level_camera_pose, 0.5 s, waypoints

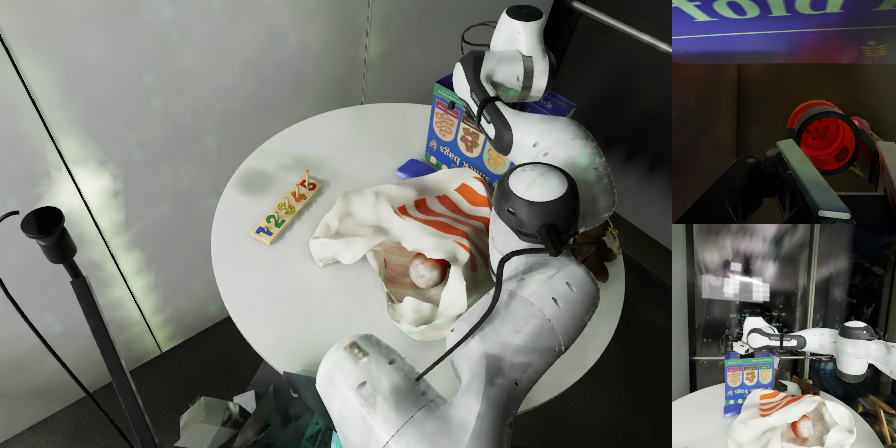R 377 780 976, 7 98 17, 65 9 -75, 45. Camera 868, 1 75 66, 100 -2 0
R594695494507598517565509425045

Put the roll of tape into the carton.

R594697495506598517565509425006
